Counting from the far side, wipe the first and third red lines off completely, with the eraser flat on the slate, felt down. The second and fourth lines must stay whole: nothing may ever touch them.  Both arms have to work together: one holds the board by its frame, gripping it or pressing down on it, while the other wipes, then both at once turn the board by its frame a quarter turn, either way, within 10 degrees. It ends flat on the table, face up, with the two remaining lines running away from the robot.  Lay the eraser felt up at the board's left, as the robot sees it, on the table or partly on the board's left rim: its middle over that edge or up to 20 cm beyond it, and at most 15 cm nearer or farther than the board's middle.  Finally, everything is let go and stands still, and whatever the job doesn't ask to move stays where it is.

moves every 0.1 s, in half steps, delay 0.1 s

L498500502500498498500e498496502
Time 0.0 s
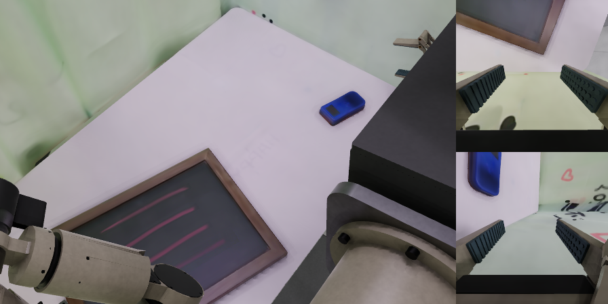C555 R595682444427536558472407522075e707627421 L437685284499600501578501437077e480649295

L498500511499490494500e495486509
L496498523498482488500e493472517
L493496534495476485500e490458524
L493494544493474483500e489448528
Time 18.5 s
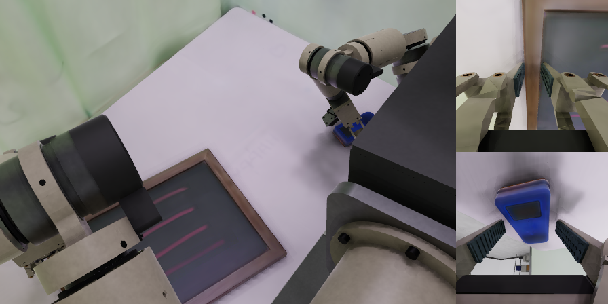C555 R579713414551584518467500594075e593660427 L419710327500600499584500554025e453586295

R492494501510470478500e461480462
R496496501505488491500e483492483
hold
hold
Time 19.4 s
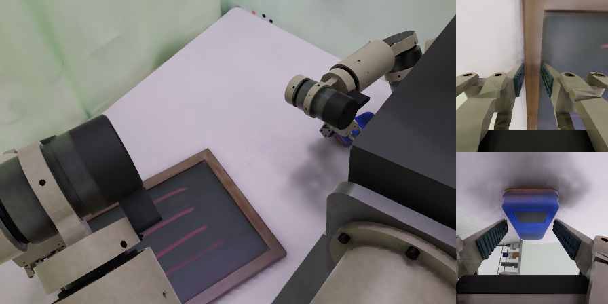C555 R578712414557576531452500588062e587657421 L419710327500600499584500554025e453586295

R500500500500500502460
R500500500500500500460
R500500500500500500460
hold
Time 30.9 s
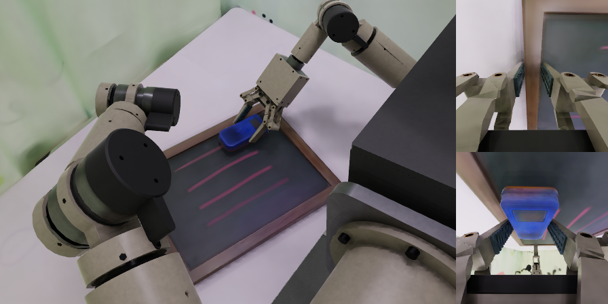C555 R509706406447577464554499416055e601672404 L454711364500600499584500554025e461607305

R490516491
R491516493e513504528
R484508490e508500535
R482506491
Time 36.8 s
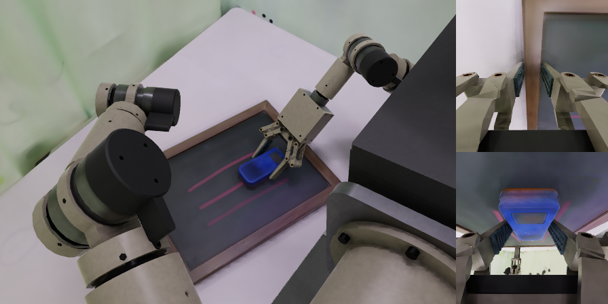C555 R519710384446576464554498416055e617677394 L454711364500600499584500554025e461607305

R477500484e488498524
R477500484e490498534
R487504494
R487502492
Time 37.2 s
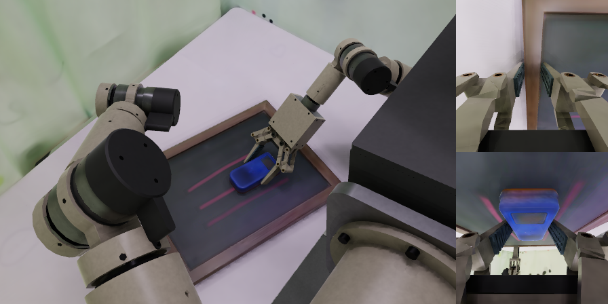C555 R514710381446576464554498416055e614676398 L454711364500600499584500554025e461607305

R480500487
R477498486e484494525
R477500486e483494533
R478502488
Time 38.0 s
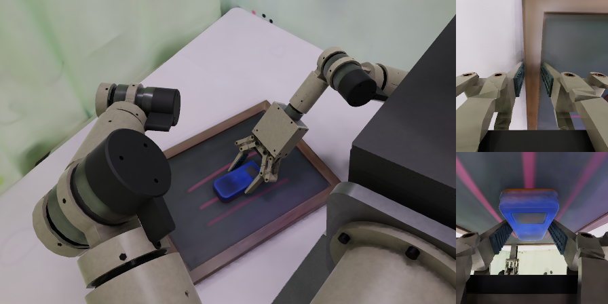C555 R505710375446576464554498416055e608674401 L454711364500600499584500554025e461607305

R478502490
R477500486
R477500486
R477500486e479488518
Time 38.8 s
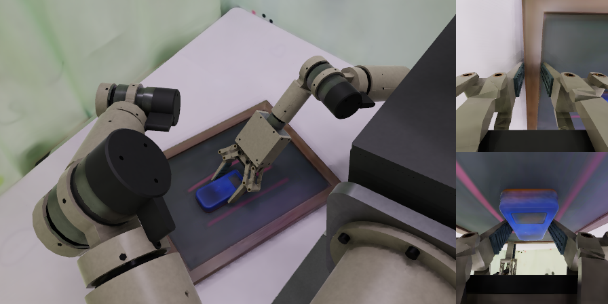C555 R496710370446576464554498416055e600670407 L454711364500600499584500554025e461607305

R484498489e483488519
R486500490e484486525
R487502496
R489500494
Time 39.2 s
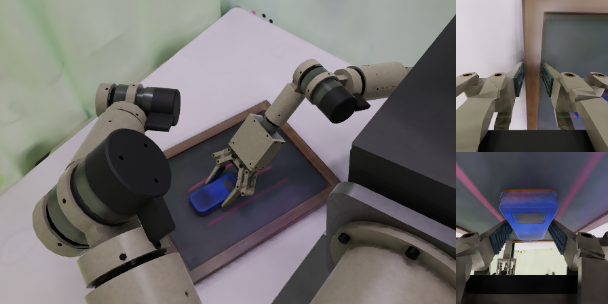C555 R493710367446576464554498416055e597667409 L454711364500600499584500554025e461607305

R491500493
R493500497e491492518
R496488499e488488524
R498478500
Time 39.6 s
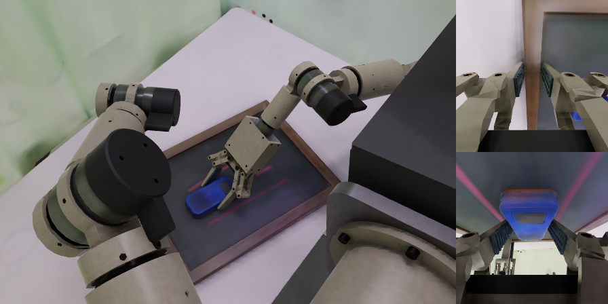C555 R491709366446576464554498416055e595666410 L454711364500600499584500554025e461607305

R498472498
R496474499
R498486498e492492513
Re496494513
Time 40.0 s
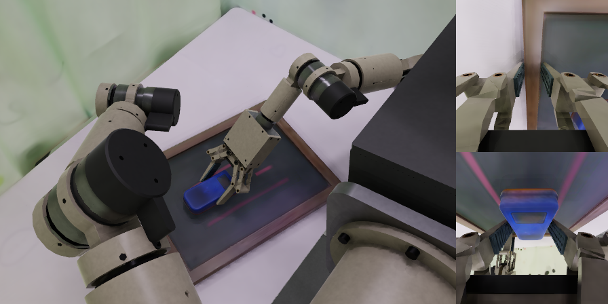C555 R491705366446576464554498416055e593664412 L454711364500600499584500554025e461607305

hold
hold
hold
R504498489491502497500e504504497
R513492457473504494500e514514489
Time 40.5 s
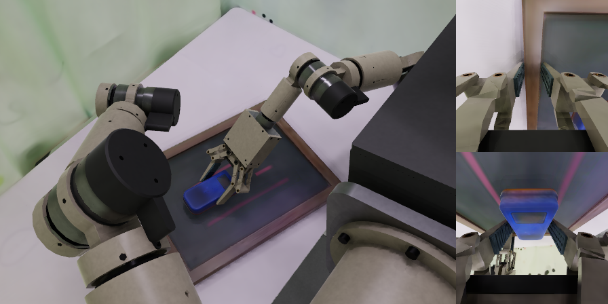C555 R491704365446576463554497416055e593664413 L454711364500600499584500554025e461607305

R525476419448510493500e532526476
R533452397425518488500e549536463
R533424397406524483500e561542451
R527396418391530480500e573540441
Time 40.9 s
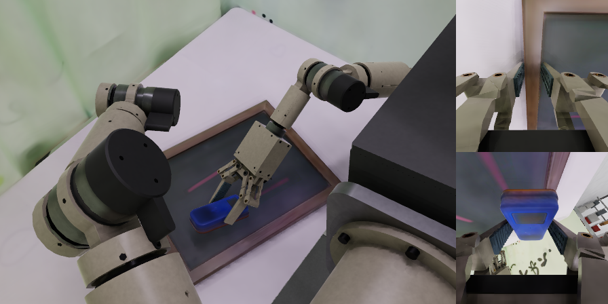C555 R497696347446556437544455422055e601670407 L454711364500600499584500554025e461607305

R518376461383538477500e584538431
R509374517380544474500e593530424
R505390576380548474500e596520421
R507418627384552475500e596508419
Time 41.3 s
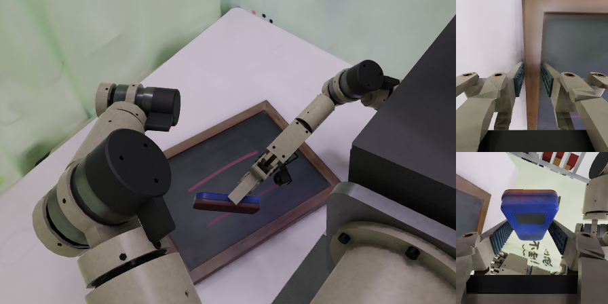C555 R499669344429503429515403482055e619677392 L454711364500600499584500554025e461607305

R519458661390552476500e594496421
R533496673401550478500e585488427
R546522667415548480500e574482435
R553536643434540483500e560480445
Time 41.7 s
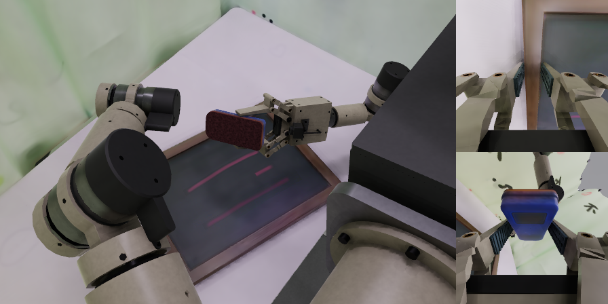C555 R504661379407475473506417555055e637676377 L454711364500600499584500554025e461607305

R549538607454530490500e542482460
R533526561473518494500e525488478
R512512522491506497500e509496492
R503502504
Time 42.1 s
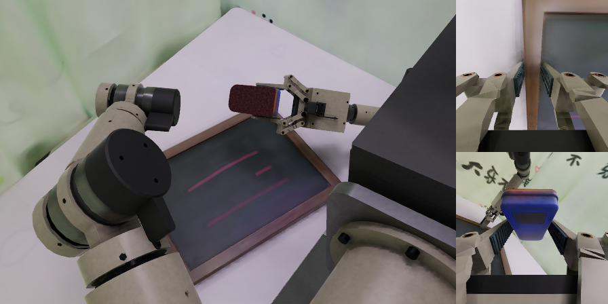C555 R513667398403478498513436575055e645673369 L454711364500600499584500554025e461607305

hold
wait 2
R497498494504500499500e498500500
R494492479516494501500e494502503
R491484457533488505500e489504508
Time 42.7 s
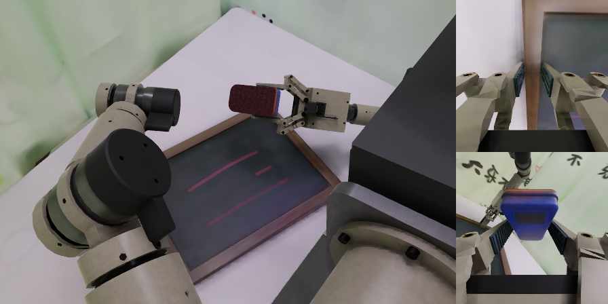C555 R512667397403478496513433573055e645673369 L454711364500600499584500554025e461607305

R488482441548484506500e484506511
R489486425560480508500e480508515
R492496414573476510500e477510518
R497510409581474511500e471510521
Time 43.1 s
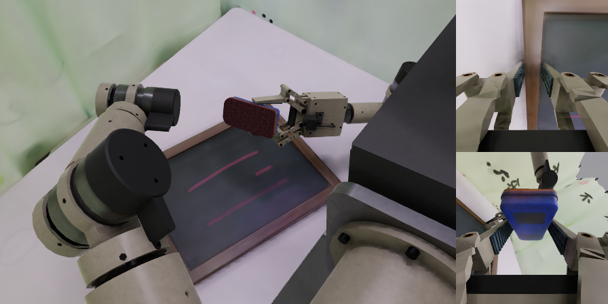C555 R510665382406479474508410542055e641674372 L454711364500600499584500554025e461607305

R502526415587472512500e469510523
R509544423593468513500e466510526
R514560441596468514500e464508528
R516574463595468512500e464506528
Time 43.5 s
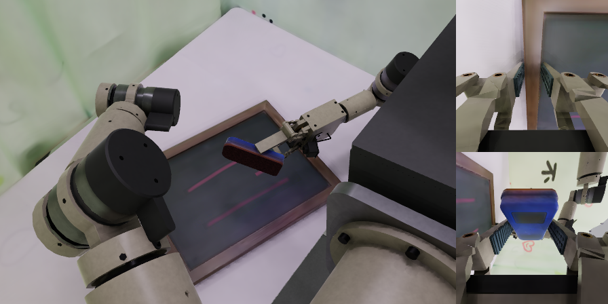C555 R512673364417500445515404477055e634676377 L454711364500600499584500554025e461607305

R520584488595466510500e462504529
R523584514591466509500e462504527
R523580539586470506500e466502526
R524572557580472503500e468500524
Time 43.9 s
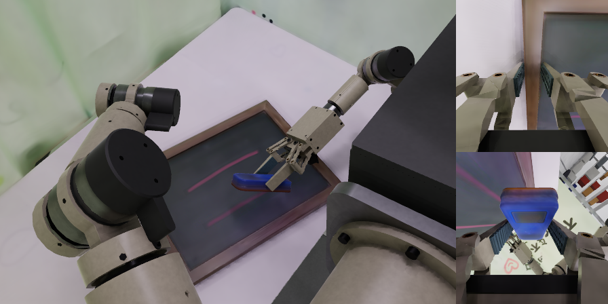C555 R517692364431538439534442426055e626677383 L454711364500600499584500554025e461607305

R524560569573474500500e469498523
R521544574562478498500e473498521
R518532570552482497500e477498518
R514522560542486497500e482498513
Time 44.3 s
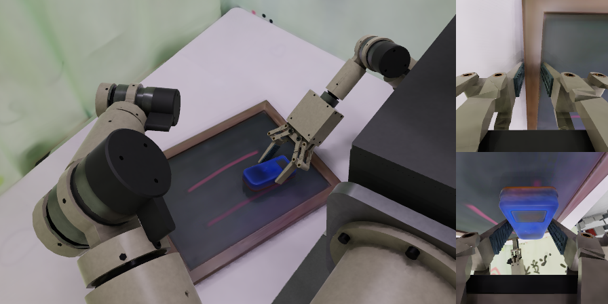C555 R522704379442568455549485414055e620677388 L454711364500600499584500554025e461607305

R512514547530490497500e488498510
R507506527516496497500e493498505
R502502510506500499500e498500502
hold
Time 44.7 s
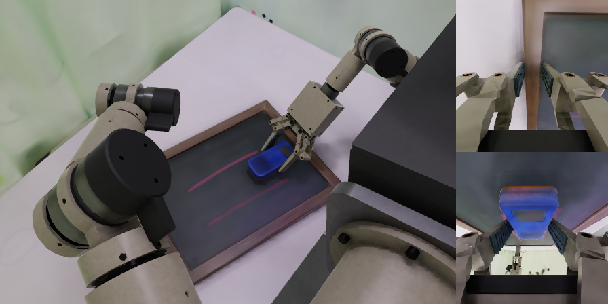C555 R524707387446576465554500416055e618677390 L454711364500600499584500554025e461607305

hold
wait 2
R494504499496500499500
R488510498494500499500
R487512496e506506534
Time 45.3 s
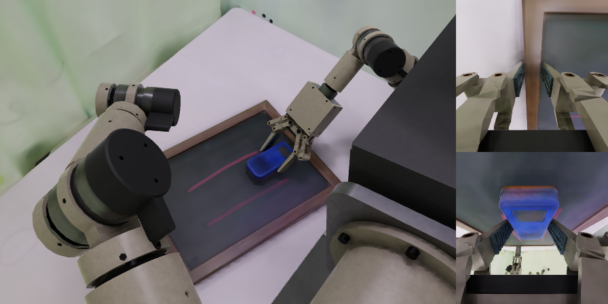C555 R523708387446576464554498416055e617677391 L454711364500600499584500554025e461607305

R491514493e513506538
R487512492
R480506487
R486502490e496500523
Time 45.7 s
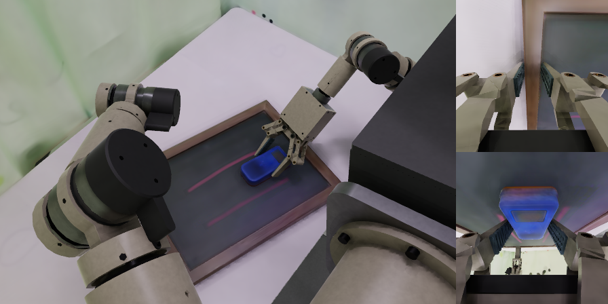C555 R520710385446576464554498416055e618677396 L454711364500600499584500554025e461607305

R486500490e497500531
R480502491
R477500486
R484500487
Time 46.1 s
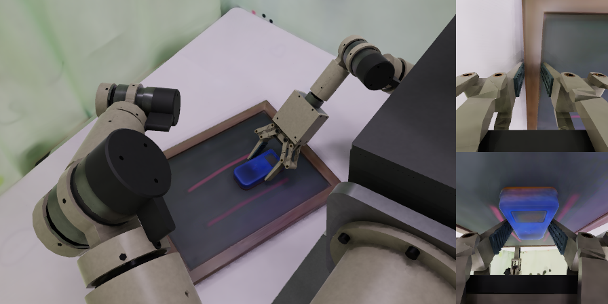C555 R516710383446576464554498416055e616677399 L454711364500600499584500554025e461607305

R484500489e490496524
R480500487e489496530
R480502491
R482500491
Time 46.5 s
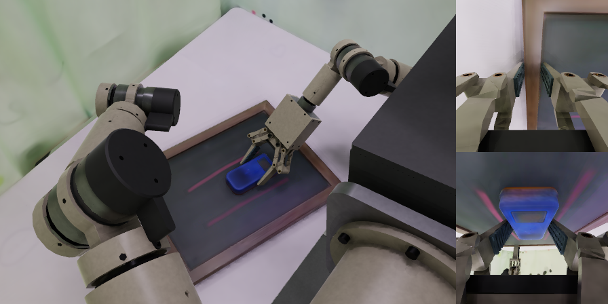C555 R512710380446576463554498416055e613676402 L454711364500600499584500554025e461607305

R489500494
R491500493e493496521
R488500492e492496528
R489502494
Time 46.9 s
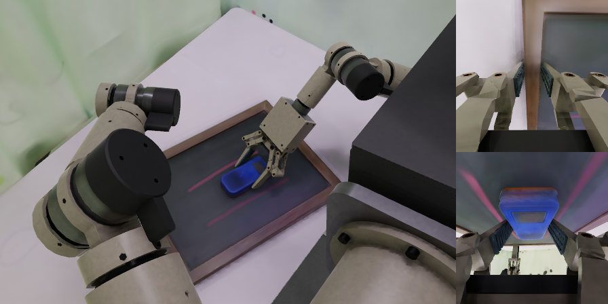C555 R509710378446576463554498416055e611675403 L454711364500600499584500554025e461607305

R489500494
R493488495
R495476497
R495472497e486492527
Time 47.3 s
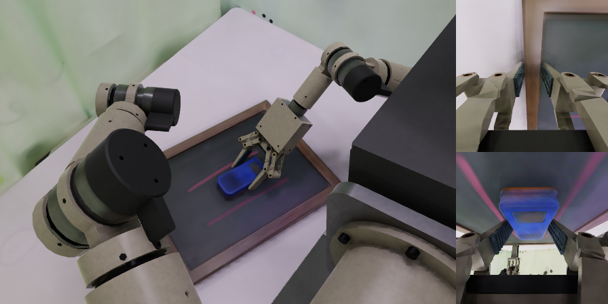C555 R508708377446576464554498416055e609674405 L454711364500600499584500554025e461607305

R496472499e487492531
R498486502
R500496500
hold
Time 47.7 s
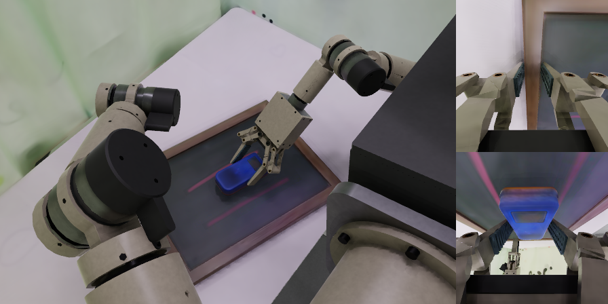C555 R507704377446576463554498416055e607673408 L454711364500600499584500554025e461607305

hold
R501498492494502499500e502500498
R503494469479506497500e509504490
R506484440461510496500e519510481
R509470419442514496500e530514471
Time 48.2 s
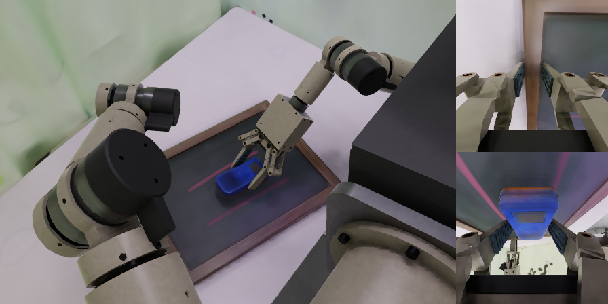C555 R508703372446572457551487415055e609674406 L454711364500600499584500554025e461607305

R507450412428520494500e540516461
R506430416415526492500e547516454
R503412435405530488500e552514449
R496402466398534485500e555510444
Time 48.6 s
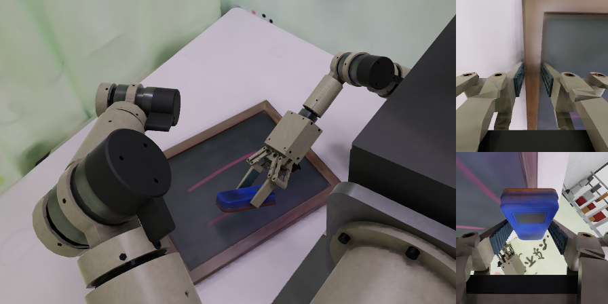C555 R509689354439541432535438430055e618677398 L454711364500600499584500554025e461607305

R490396504394538483500e559506439
R491404544393542481500e560500437
R491424581393544480500e563496439
R498450608397542481500e557490442
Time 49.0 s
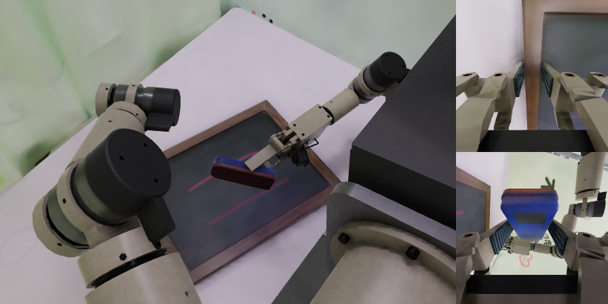C555 R506668358420495440512401493055e630678385 L454711364500600499584500554025e461607305

R509476624406540481500e553486444
R518500629414540482500e548484449
R527520621425536486500e543482454
R529530601439530490500e532484464
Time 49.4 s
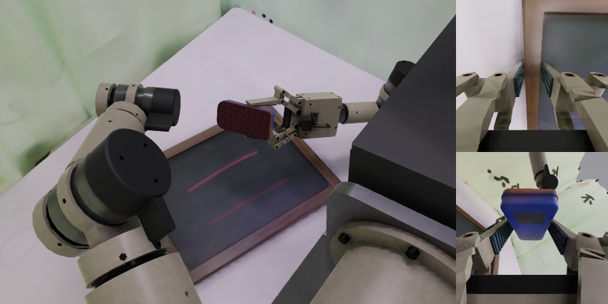C555 R509663385405476479508418557055e641675374 L454711364500600499584500554025e461607305

R525528575456522491500e524488474
R517518542475512496500e514492486
R507506515492504499500e505498495
hold
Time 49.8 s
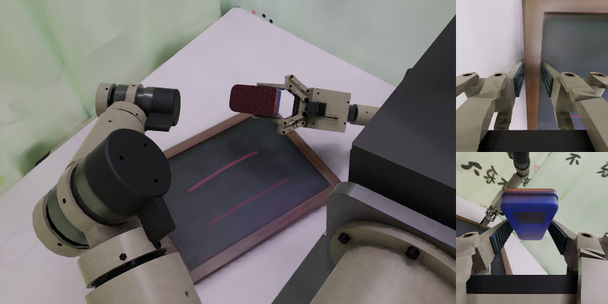C555 R513668398403478498513436576055e646673369 L454711364500600499584500554025e461607305

hold
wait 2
L500500500500500500540
L500500500500500500540
L500500500500500500540
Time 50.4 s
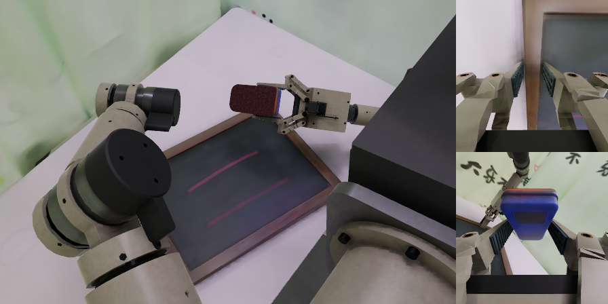C555 R513668398403478499513437576055e646673369 L454711364500600499584500554038e461607305

L500500500500500500528
L500500500500500500512
L500500500500500500505
hold
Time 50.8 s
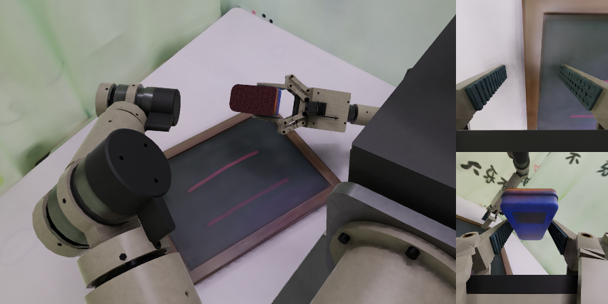C555 R513668398403478499513437576055e646673369 L454711364500600499584500554074e461607305

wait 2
L500488500
L500476500
L500472500
L500472500
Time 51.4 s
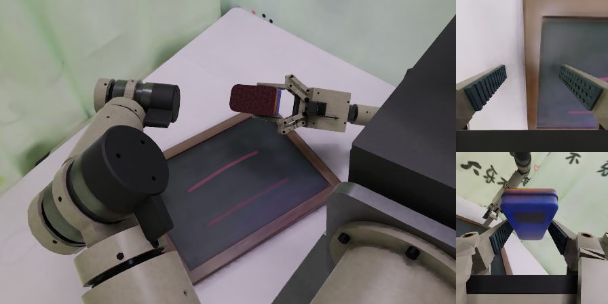C555 R513668398403478499513437576055e646673369 L454707364500600499584500554074e460605305

L500472500
L500484500
L500496500
hold
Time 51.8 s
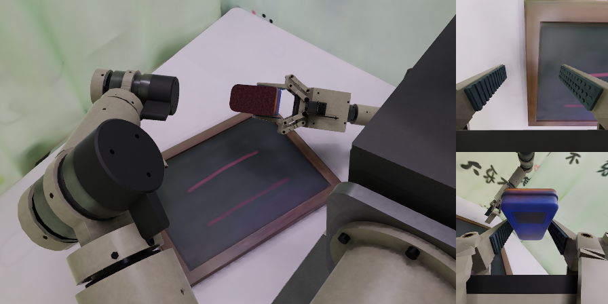C555 R513668398403478499513437576055e646673369 L454703364500600499584500554074e459601304

hold
L507496507504498497500e500496500
L531486527510490490500e497486496
L559472549519480481500e495474495
L584454565526474471500e492460489
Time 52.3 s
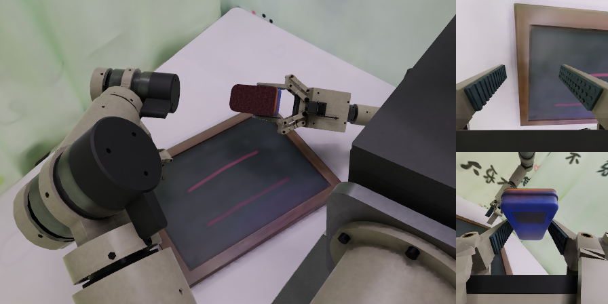C555 R513668398403478499513437576055e646673369 L459701368506600506581492559074e459598303

L600434574527468465500e490452488
L608416575528462459500e491448483
L609402569525460455500e490442479
L601394560521462456500e494444479
